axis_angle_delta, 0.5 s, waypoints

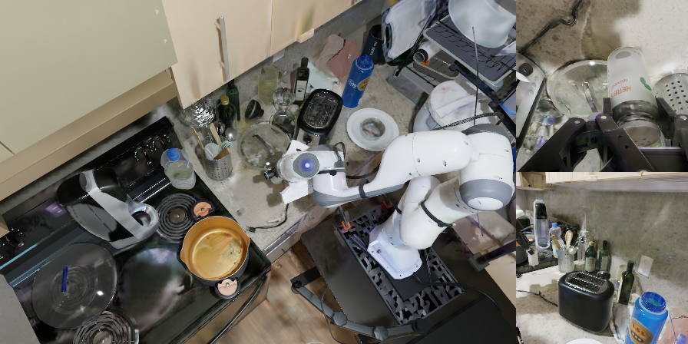R 375 314 187, 44 -5 -90, 7 100 -2, 45. Camera -120 665 1344, 40 -22 -89, -47 -88 1

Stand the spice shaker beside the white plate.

position: -0.2 -0.2 0.5; rotation: 0.98 -0.18 -0.12 1.2; gripper: 0.5
